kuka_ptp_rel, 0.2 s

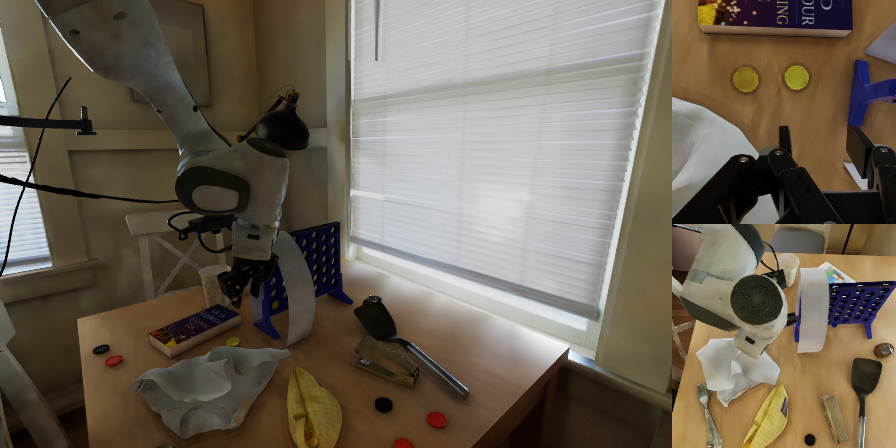R joints -15 16 20 -134 34 149 56, 518 94 144, 3 39 -92, 99 14 9, 46. Camera 181 -517 461, 69 69 -23, 70 -71 -1

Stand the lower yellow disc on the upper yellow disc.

PTP_REL {A1 11.92, A2 2.65, A3 -6.99, A4 1.41, A5 -17.96, A6 2.91, A7 19.95}
GRIP(45.2)
